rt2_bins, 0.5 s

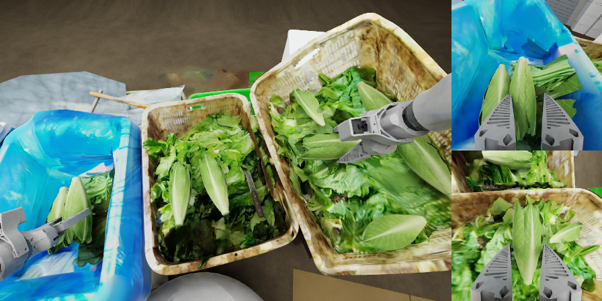R 634 -438 549, 38 2 -92, 92 5 38, 82. L 494 401 364, 64 -5 -76, 19 -96 22, 80. Camera 295 -89 1046, 55 -2 -84, -2 -100 1

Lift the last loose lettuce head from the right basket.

0 133 127 120 129 128 128 103 129 129 169 128 127 126 85
